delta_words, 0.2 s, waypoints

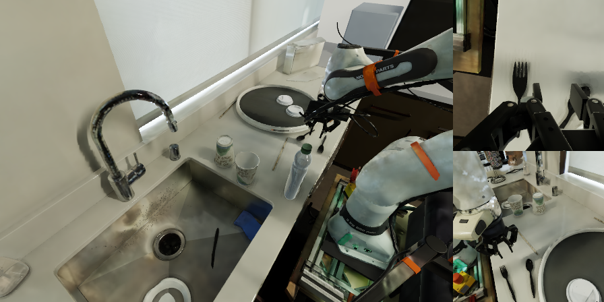R 371 563 705, -2 100 1, -88 -2 47, 36. Camera 824, 0 68 73, 100 0 0

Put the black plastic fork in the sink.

R right 35 down 17 away 25 tipright 1 close 1
